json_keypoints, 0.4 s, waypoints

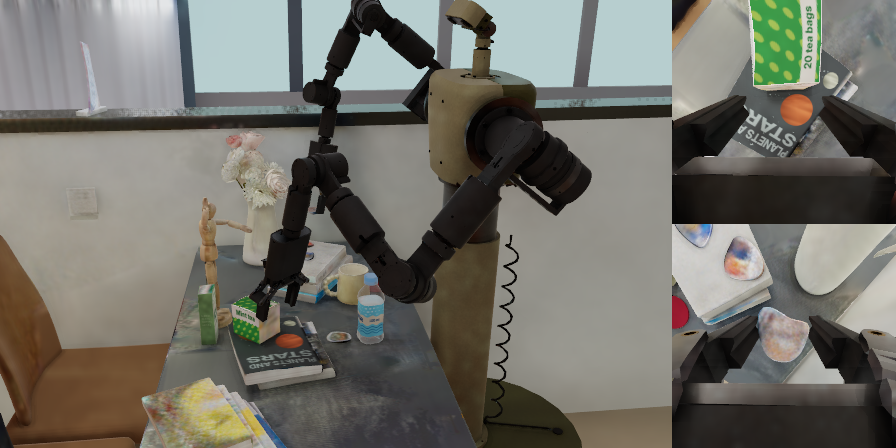R 365 -393 154, 19 15 -97, 61 -79 0, 53. L 489 213 125, 19 -18 -97, -71 -71 0, 76. Camera 492 1494 791, -10 -93 -34, -99 10 0
{"right": {"points": [342.0, -411.1, 270.1, 342.7, -364.4, 153.7, 387.6, -422.1, 153.8]}, "left": {"points": [467.1, 234.4, 240.4, 455.4, 179.0, 124.3, 523.3, 246.7, 124.7]}}

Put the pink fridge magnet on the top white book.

{"right": {"points": [345.6, -394.5, 263.2, 339.6, -348.3, 147.4, 389.8, -395.3, 146.4]}, "left": {"points": [465.7, 236.8, 236.9, 453.3, 180.4, 121.0, 522.1, 249.0, 121.0]}}
